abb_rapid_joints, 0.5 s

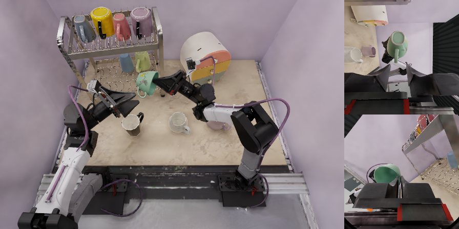R joints 34 107 58 78 -29 59, 347 67 313, 36 84 41, 77 -2 -64, 6. L joints -2 44 31 21 45 -95, 247 147 332, 67 -74 8, -6 5 100, 48. Camera -114 10 858, 49 -1 -87, 0 -100 1
T_ROB_R: MoveAbsJ [34.3,107.3,58.1,77.8,-28.8,59.3], vmax, fine, tool0;
T_ROB_R: g_MoveTo 5.7;
T_ROB_L: MoveAbsJ [-2.1,44.1,30.6,21.2,44.9,-94.5], vmax, fine, tool0;
T_ROB_L: g_MoveTo 48.4;

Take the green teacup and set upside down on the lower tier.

T_ROB_R: MoveAbsJ [34.3,107.3,58.2,77.6,-28.8,59.3], vmax, fine, tool0;
T_ROB_R: g_MoveTo 0.0;
T_ROB_L: MoveAbsJ [-6.0,48.7,28.8,30.5,42.2,-89.4], vmax, fine, tool0;
T_ROB_L: g_MoveTo 48.3;
